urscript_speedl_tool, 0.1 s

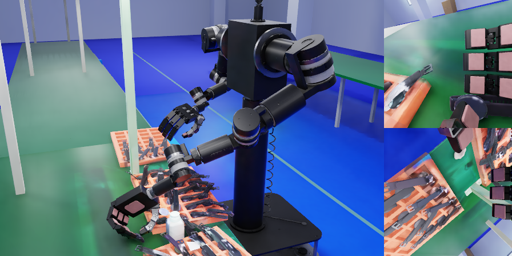R -76 782 2017, 13 64 -75, -96 -12 -26, 80, tips -30 90 162, -5 172 196, -9 197 172, -7 217 144. L -224 911 1275, 7 100 2, 89 -7 44, 25, tips -19 -100 155, -33 -123 142, -40 -143 119, -39 -161 92. Camera 945, 0 34 94, 100 0 0

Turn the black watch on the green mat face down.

speedl(in_tool([0.000, 0.000, 0.000, 0.00, 0.00, 0.00]), a=5) # right
rq_move(80) # right
set_thumb([0.000, 0.000, 0.000]) # right
set_index([0.000, 0.000, 0.000]) # right
set_middle([0.000, 0.000, 0.000]) # right
set_ring([0.000, 0.000, 0.000]) # right
speedl(in_tool([0.005, 0.011, -0.011, 0.00, 0.00, 0.00]), a=5) # left
rq_move(203) # left
set_thumb([0.000, 0.000, 0.000]) # left
set_index([0.000, 0.000, 0.000]) # left
set_middle([0.000, 0.000, 0.000]) # left
set_ring([0.000, 0.000, 0.000]) # left
